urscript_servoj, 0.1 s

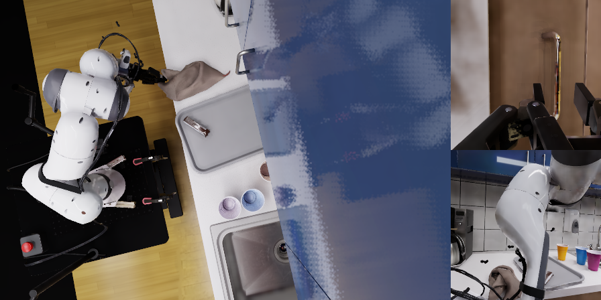R joints 45 58 31 -111 -96 96 59, 325 438 100, 82 -29 -50, -52 0 -85, 34. Camera 515 -38 1362, 2 6 -100, 97 -23 0
servoj([0.7818, 1.0144, 0.5379, -1.9374, -1.6817, 1.6808, 1.0354])
rq_move(157)

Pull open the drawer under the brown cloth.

servoj([0.7451, 1.0528, 0.4944, -1.9031, -1.7293, 1.7489, 1.0248])
rq_move(155)
